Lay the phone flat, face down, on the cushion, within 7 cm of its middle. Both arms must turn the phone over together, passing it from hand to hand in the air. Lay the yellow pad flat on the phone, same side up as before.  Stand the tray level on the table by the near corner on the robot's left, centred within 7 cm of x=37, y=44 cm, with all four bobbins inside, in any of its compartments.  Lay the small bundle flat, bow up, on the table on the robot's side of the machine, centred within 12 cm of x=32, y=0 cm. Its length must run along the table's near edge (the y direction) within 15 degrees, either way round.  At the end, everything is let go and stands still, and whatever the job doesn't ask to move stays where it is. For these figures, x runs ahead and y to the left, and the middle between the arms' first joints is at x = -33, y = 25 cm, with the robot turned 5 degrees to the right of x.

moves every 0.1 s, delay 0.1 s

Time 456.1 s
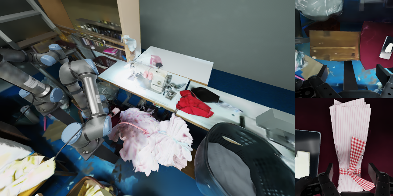C552 R392775399500600500583500444066 L311682461500600500588500452087

R500509500
R500510501500499500500
R500509501
R500509501
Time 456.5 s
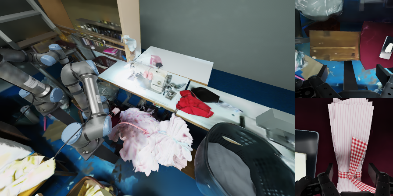C552 R393778399500600500583500445066 L311682461500600500588500452087

R501509500500499500500
R501510500
R501510500
R500509500500499500500
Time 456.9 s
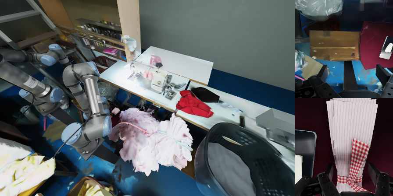C552 R393781399500600500584500446066 L311682461500600500588500452087

R500505500500499500460
R500502500500499500460
R500500501500500501460
R500500501500500501460
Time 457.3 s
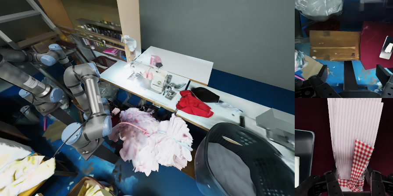C552 R393783399500600500585500447046 L311682461500600500588500452087

R500500501500500500460
R499500501500500500460
R499500500500500500460
hold
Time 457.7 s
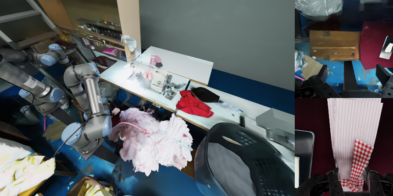C552 R393783399500600500585500447042 L311682461500600500588500452087

R500497500
R501495500
R501481501
R501470502500499500490
